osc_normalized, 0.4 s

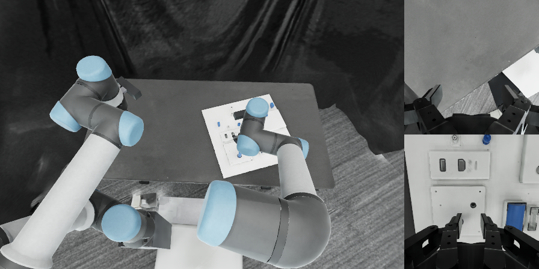R 360 -214 90, 1 0 -100, 28 -96 0, 28. L 332 252 310, 1 1 -100, -65 -76 -1, 85. Camera -92 -42 1046, 46 2 -89, 1 -100 -2

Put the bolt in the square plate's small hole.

[0.837, -0.585, -0.103, -0.003, 0.012, 0.000, 0.33, 0.000, 0.000, 0.000, 0.000, 0.000, 0.000, -1.00]
